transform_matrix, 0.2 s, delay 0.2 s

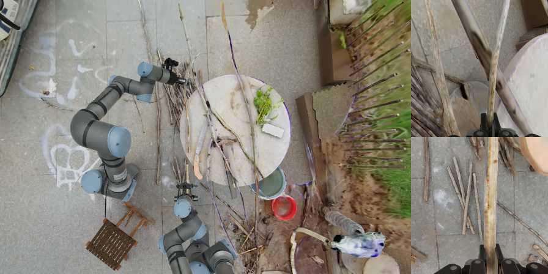R 226 -75 53, 0 0 -100, 65 -76 0, 12. L 721 349 45, 39 -50 -78, 29 -73 62, 8. Camera 487 10 1507, 4 4 -100, 64 -77 0
right matrix: 0.758 0.652 0.003 0.226 0.652 -0.758 0.002 -0.075 0.004 0.000 -1.000 0.053; gripper: 0.012
left matrix: 0.875 0.290 0.387 0.721 0.463 -0.733 -0.499 0.349 0.139 0.616 -0.775 0.045; gripper: 0.008

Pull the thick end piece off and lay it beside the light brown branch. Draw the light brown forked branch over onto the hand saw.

right matrix: 0.726 0.687 0.003 0.225 0.687 -0.726 0.002 -0.075 0.004 0.000 -1.000 0.135; gripper: 0.000
left matrix: 0.886 0.460 0.054 0.702 0.462 -0.886 -0.046 0.306 0.027 0.065 -0.997 0.078; gripper: 0.000
